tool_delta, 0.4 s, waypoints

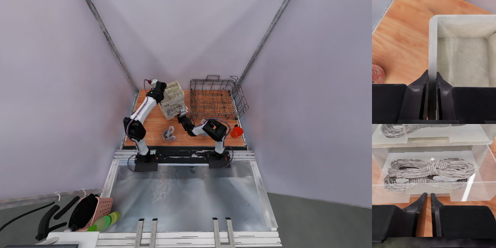R -55 823 530, -46 9 89, 89 1 46, 5. L -236 693 633, -39 55 74, 89 1 46, 8. Camera 936, 2 88 47, 100 -2 0

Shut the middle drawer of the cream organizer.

R503498568501499498499 L506500499499502499492
